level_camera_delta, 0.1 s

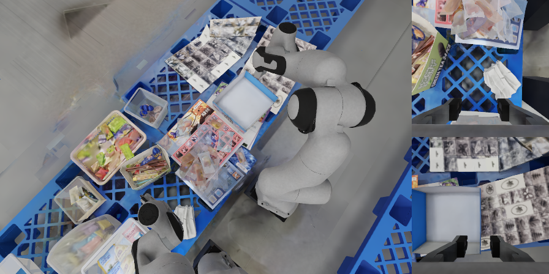R 313 1008 642, -2 100 -1, 71 2 70, 32. L -182 1043 -48, 1 100 -1, 78 -1 -62, 49. Camera 1235, 0 96 27, 100 0 0

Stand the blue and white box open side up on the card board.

R500500500500500500500 L501494499501500501501
